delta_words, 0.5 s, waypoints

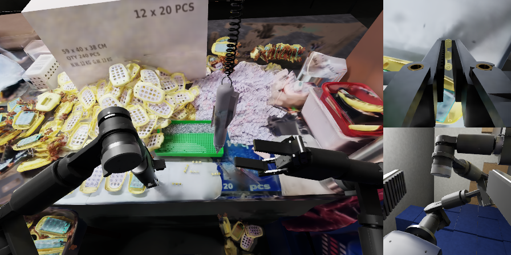R 91 317 156, -97 -25 5, -25 97 5, 72. L -146 582 191, 0 100 0, 29 -1 -96, 7. Camera 597, -3 82 57, 100 4 0

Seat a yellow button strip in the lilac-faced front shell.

R open 2 L left 2 up 29 tipaway 0 close 4
